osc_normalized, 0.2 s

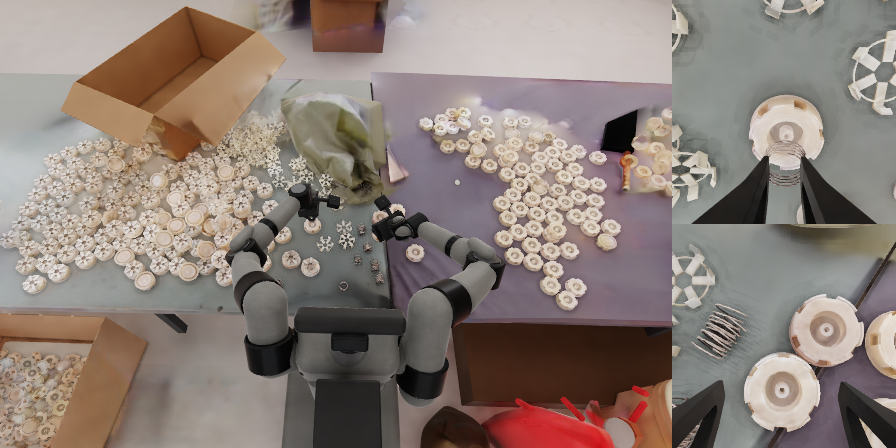R 526 -128 60, 46 34 -82, 58 -81 0, 73. L 556 127 65, -1 -9 -100, -100 0 1, 19. Camera -188 19 1233, 52 1 -85, 3 -100 0

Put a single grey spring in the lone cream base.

[-0.005, 0.007, -0.026, 0.000, 0.000, 0.000, -0.63, -0.003, 0.001, -0.020, 0.000, 0.000, 0.000, 0.72]
